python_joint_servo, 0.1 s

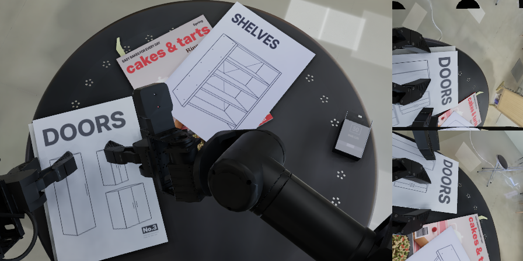R joints -55 -13 74 -84 -94 42 -30, 428 192 41, 23 58 -78, 66 -68 -32, 62. L joints 40 42 17 -137 91 31 51, 351 318 39, 59 2 -81, 38 -89 24, 62. Camera 197 -8 941, 30 9 -95, 27 -96 0
right.servo_j([-0.953, -0.225, 1.284, -1.470, -1.646, 0.732, -0.526])
right.gripper.move(0.062)
left.servo_j([0.699, 0.728, 0.298, -2.384, 1.586, 0.540, 0.885])
left.gripper.move(0.062)

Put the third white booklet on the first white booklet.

right.servo_j([-0.948, -0.188, 1.304, -1.421, -1.622, 0.719, -0.481])
right.gripper.move(0.060)
left.servo_j([0.708, 0.723, 0.295, -2.350, 1.563, 0.535, 0.828])
left.gripper.move(0.060)
